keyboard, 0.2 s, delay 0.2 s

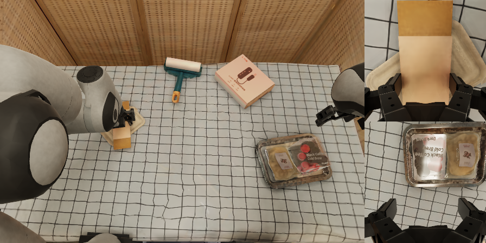R 463 626 285, 1 100 0, -99 1 -16, 85. L -244 812 358, 0 100 0, -99 0 -14, 63. Camera 839, 0 91 41, 100 0 0

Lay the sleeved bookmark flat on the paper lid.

L> x20
